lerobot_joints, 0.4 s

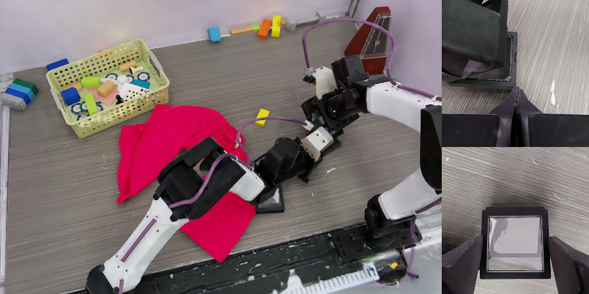R joints 0 81 44 -26 -8 -16, 295 -288 61, 46 14 -88, 32 -95 1, 68. L joints -66 140 76 49 5 2, 235 -261 18, 31 -92 -25, -95 -32 0, 0. Camera -232 131 943, 52 -14 -84, -26 -97 0
{"right_j1.pos": 0.4, "right_j2.pos": 81.4, "right_j3.pos": 44.5, "right_j4.pos": -25.7, "right_j5.pos": -7.6, "right_j6.pos": -15.9, "right_grip.pos": 77, "left_j1.pos": -66.1, "left_j2.pos": 139.5, "left_j3.pos": 76.4, "left_j4.pos": 48.8, "left_j5.pos": 5.3, "left_j6.pos": 1.9, "left_grip.pos": 0}

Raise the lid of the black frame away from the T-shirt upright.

{"right_j1.pos": 5.0, "right_j2.pos": 102.0, "right_j3.pos": 67.9, "right_j4.pos": -53.0, "right_j5.pos": 0.4, "right_j6.pos": -11.9, "right_grip.pos": 65, "left_j1.pos": -66.2, "left_j2.pos": 139.8, "left_j3.pos": 76.6, "left_j4.pos": 48.8, "left_j5.pos": 5.9, "left_j6.pos": 1.6, "left_grip.pos": 0}
